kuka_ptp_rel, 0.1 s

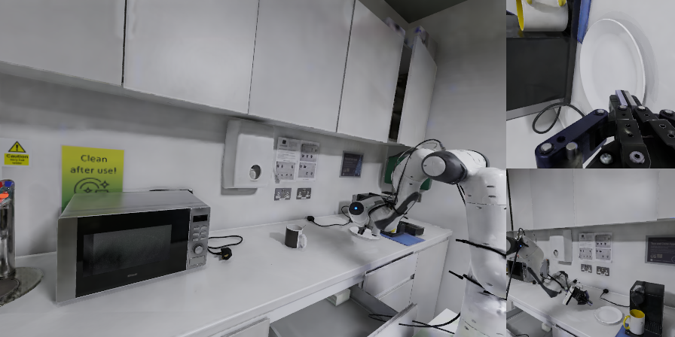R joints 14 12 -28 -130 -90 139 42, 567 -265 82, 30 -81 -50, -17 47 -87, 2. Camera -132 960 489, 86 -50 -9, -49 -87 10

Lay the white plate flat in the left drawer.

PTP_REL {A1 0.40, A2 1.02, A3 0.21, A4 0.11, A5 -0.05, A6 -0.08, A7 1.08}
GRIP(22.4)
